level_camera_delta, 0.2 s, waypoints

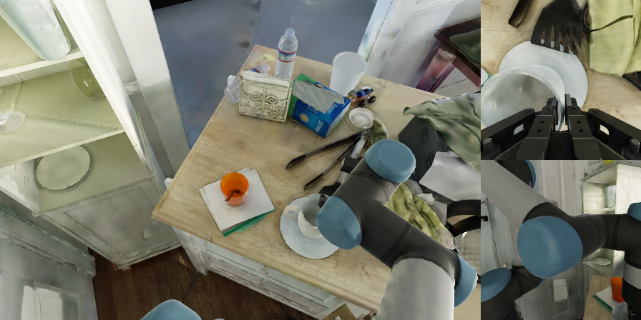R 238 720 272, -4 100 1, 94 5 -35, 7. Camera 822, 0 85 52, 100 0 0

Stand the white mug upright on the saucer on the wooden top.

R500505499499500500493
